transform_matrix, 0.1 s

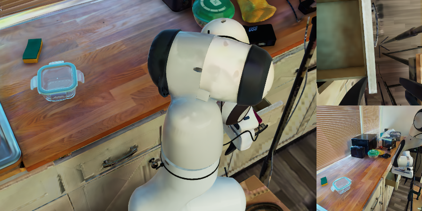R 245 -286 110, -1 14 -99, -100 4 2, 80. Camera -287 216 1212, 55 -28 -79, -45 -89 0
matrix: -0.043 -0.999 -0.010 0.245 -0.989 0.041 0.141 -0.286 -0.141 0.015 -0.990 0.110; gripper: 0.080

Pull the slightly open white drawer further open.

matrix: -0.090 -0.995 -0.046 0.209 -0.987 0.083 0.140 -0.283 -0.135 0.058 -0.989 0.110
